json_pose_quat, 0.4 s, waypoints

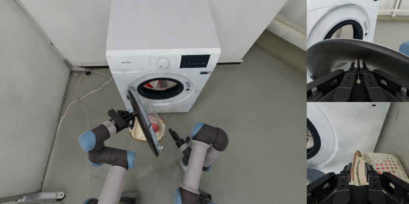R 530 -100 171, 83 54 -17, -14 -10 -98, 25. L 512 151 672, 59 -64 -50, -73 -68 0, 1. Camera 224 58 1468, 41 -1 -91, -4 -100 0
{"right": {"position": [0.530, -0.100, 0.171], "rotation": [0.564, -0.674, 0.363, -0.309], "gripper": 0.025}, "left": {"position": [0.512, 0.151, 0.672], "rotation": [0.201, 0.795, -0.347, 0.456], "gripper": 0.001}}

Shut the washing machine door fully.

{"right": {"position": [0.529, -0.100, 0.171], "rotation": [0.564, -0.674, 0.364, -0.309]}, "left": {"position": [0.521, 0.124, 0.672], "rotation": [0.200, 0.795, -0.345, 0.457], "gripper": 0.000}}
